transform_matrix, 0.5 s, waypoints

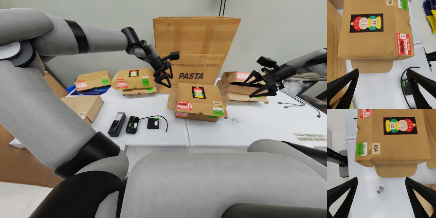R 437 -348 235, 12 61 -78, 98 -18 1, 89. L 514 23 238, -8 -61 -79, -98 18 -4, 88. Base. Camera 63 60 488, 70 0 -72, 0 -100 0
right matrix: 0.136 0.983 0.125 0.437 0.772 -0.184 0.608 -0.348 0.621 0.014 -0.784 0.235; gripper: 0.089
left matrix: -0.161 -0.984 -0.081 0.514 -0.772 0.176 -0.611 0.023 0.615 -0.036 -0.787 0.238; gripper: 0.088
base: 0.000 0.000 0.000

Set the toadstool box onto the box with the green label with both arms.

right matrix: 0.142 0.983 0.120 0.436 0.772 -0.186 0.607 -0.349 0.619 0.006 -0.785 0.233; gripper: 0.090
left matrix: -0.154 -0.985 -0.077 0.515 -0.770 0.168 -0.616 0.025 0.619 -0.036 -0.784 0.241; gripper: 0.090
